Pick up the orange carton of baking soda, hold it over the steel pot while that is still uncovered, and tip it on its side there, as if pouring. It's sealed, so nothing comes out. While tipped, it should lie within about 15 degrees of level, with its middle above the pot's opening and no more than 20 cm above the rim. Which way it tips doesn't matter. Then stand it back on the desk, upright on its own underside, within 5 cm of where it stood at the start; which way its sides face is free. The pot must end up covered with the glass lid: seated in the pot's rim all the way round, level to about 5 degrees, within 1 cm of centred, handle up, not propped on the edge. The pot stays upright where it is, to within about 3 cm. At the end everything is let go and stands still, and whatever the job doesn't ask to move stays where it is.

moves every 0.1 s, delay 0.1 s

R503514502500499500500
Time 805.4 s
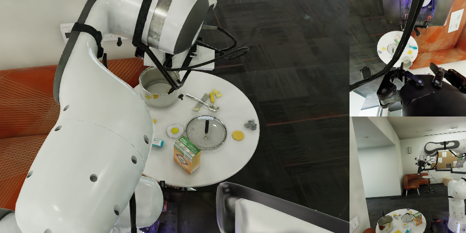C551 R495643399486596525401486497088e464598270

R506528504499498499500
R509541507499495498500
R512549508498492497500
R513552508498490496500
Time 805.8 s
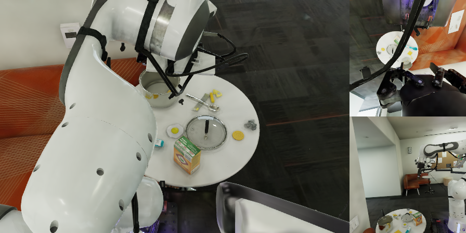C551 R496649400486596524401486496088e465598271

R510537507498492496500
R509536507498491496500
R510537508498489495500
R511543509498488495500
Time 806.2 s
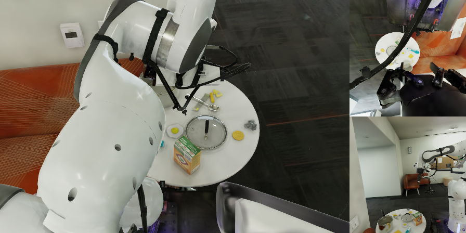C551 R498662401486597520401489489088e466595274

R509536508499490496500
R509538508498490496500
R510539508498489496500
R511544509498488495500
